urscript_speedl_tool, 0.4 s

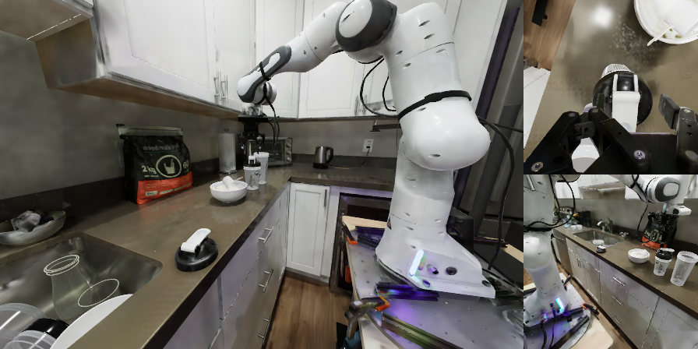R -54 83 845, -1 100 0, -100 -1 -6, 66. Camera 284, 0 23 97, 100 -1 0

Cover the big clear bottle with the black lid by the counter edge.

speedl(in_tool([0.137, 0.036, -0.021, 0.00, 0.00, 0.08]), a=5)
rq_move(66)
